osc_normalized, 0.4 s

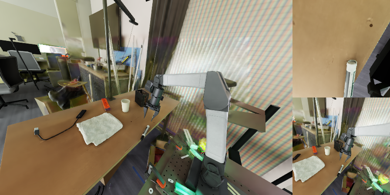R 367 12 105, 10 12 -99, -91 -40 -14, 44. Camera 139 353 438, 56 -71 -43, -75 -65 12

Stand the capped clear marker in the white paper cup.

[-0.050, -0.007, -0.008, 0.047, 0.062, -0.050, -0.22]
